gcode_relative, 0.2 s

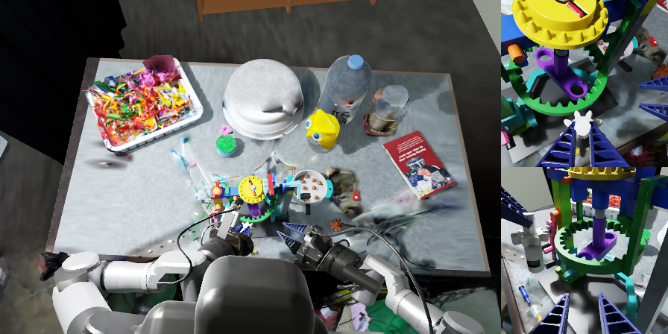R 348 -113 184, 50 83 -22, 86 -52 1, 29. L 336 -3 225, 67 -39 -63, -37 -91 17, 14. Camera 39 -12 1326, 40 0 -91, 5 -100 2

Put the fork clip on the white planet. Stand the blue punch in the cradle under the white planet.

T1 G91 G1 X0.0 Y0.0 Z0.0 A0.0 B0.0 C0.0 S29.0
T2 G91 G1 X5.1 Y-16.1 Z13.2 A1.1 B-0.3 C1.7 S0.0
